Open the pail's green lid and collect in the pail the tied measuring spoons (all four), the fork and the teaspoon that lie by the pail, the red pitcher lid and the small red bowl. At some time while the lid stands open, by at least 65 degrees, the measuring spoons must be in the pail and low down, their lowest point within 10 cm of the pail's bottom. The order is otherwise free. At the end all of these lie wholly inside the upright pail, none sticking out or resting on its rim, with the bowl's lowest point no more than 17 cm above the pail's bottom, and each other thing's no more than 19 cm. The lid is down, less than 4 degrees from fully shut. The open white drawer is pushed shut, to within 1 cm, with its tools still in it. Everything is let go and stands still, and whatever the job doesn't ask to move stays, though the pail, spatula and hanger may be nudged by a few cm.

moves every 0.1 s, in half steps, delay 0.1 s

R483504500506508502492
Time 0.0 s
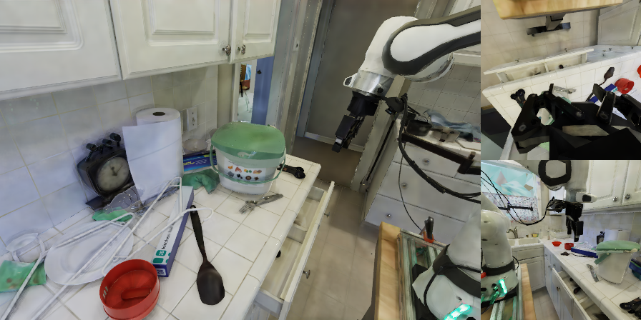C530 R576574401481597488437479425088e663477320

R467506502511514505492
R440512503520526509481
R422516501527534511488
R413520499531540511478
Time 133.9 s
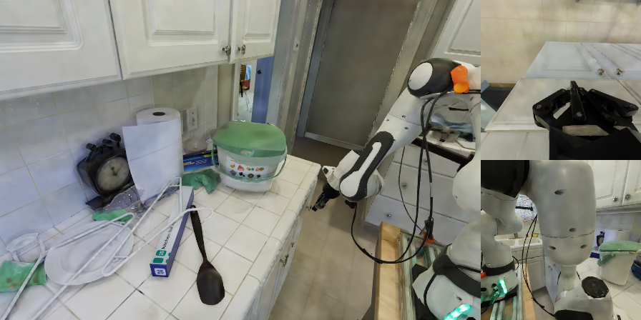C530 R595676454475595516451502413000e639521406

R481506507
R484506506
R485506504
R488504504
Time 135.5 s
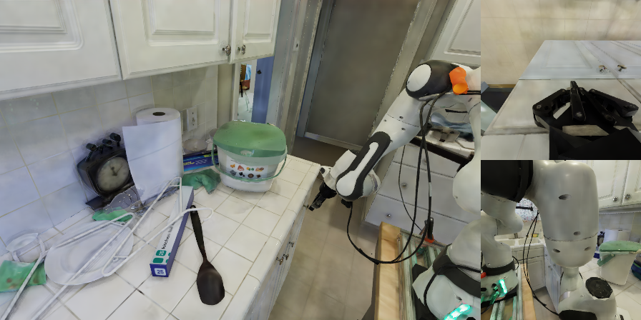C530 R593677456474595515449500414000e640522406

R535466480502498501517
R556436468502498501540
R575408457500496500540
R576402455501496498540
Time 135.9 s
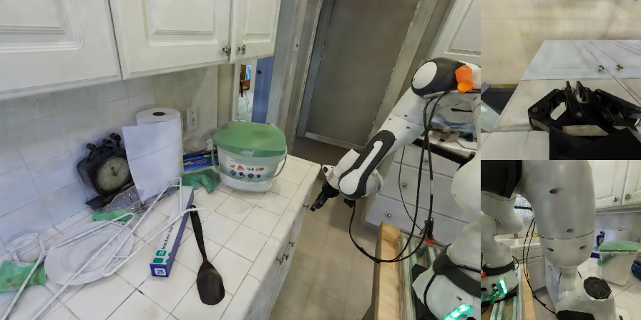C530 R596673454472595516449499414029e645518404

R573406453499496497540
R552436458499496494540
R532460464497496493540
R517480471497494493532
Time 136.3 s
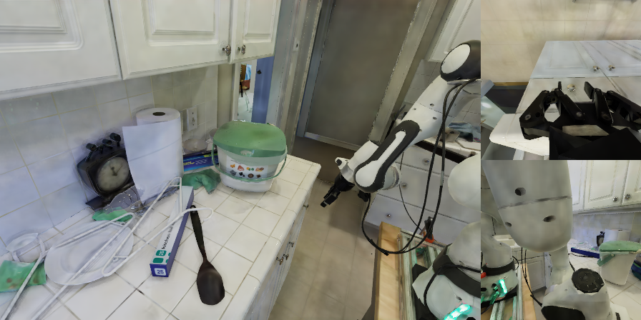C530 R604662451472594517448500415065e653510398

R508490477497494493523
R510494482499496494514
R513494485499496494505
R514494490499496494500
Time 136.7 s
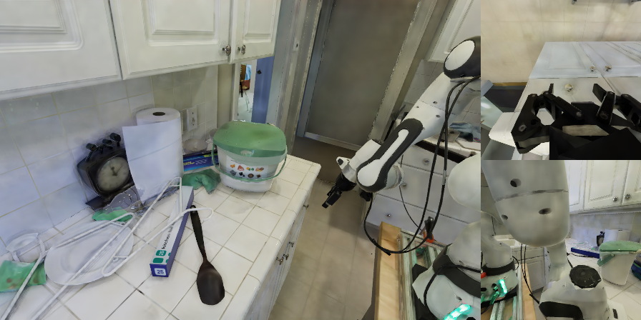C530 R604662449472595516449499414089e653508397

R512496493
R508496498
R506500499
hold
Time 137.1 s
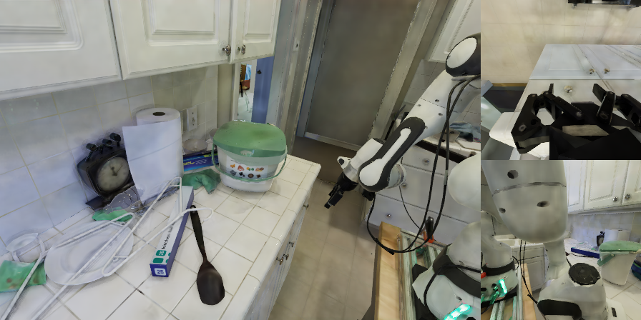C530 R606661448474595515450500413089e652507396

hold
hold
hold
hold
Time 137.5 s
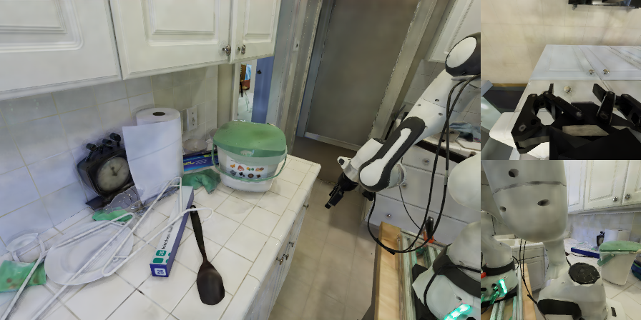C530 R606661448474595515451500413089e652506396

hold
hold
hold
hold
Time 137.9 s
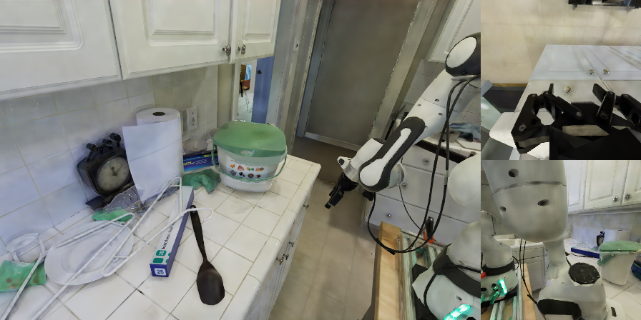C530 R606661448474595515451500413089e652506396

hold
hold
hold
hold
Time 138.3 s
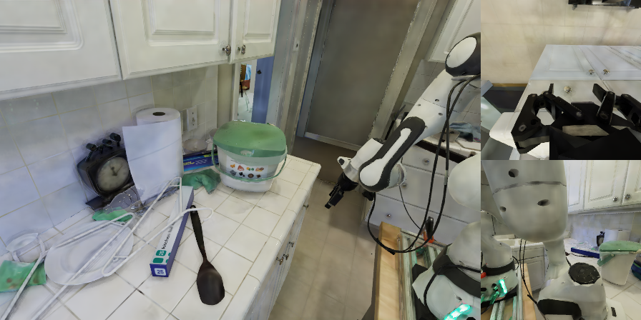C530 R606661448474595515451500413089e652506396

hold
hold
R498500503
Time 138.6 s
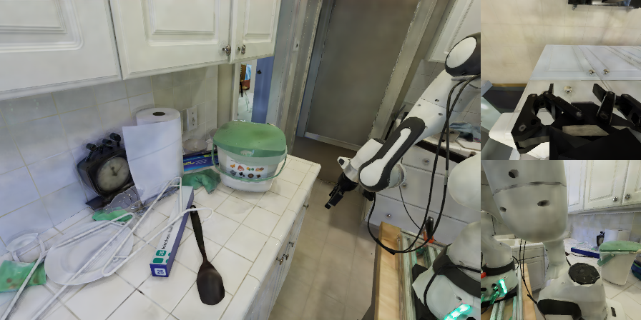C530 R606661448474595515451500413089e652506396

R498500503
R498500503
R498500503
done
